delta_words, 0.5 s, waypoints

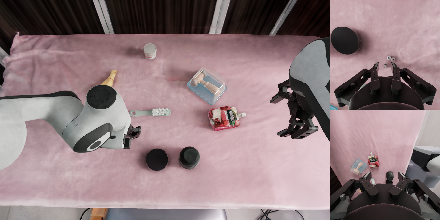R 289 592 227, -26 97 -1, 4 0 -100, 85. L -164 829 246, -1 100 -1, -100 -1 3, 40. Camera 862, -2 92 39, 100 2 0

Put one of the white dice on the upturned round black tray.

R right 0 tipaway 0 open 1 L left 2 down 10 away 10 cw 1 close 4
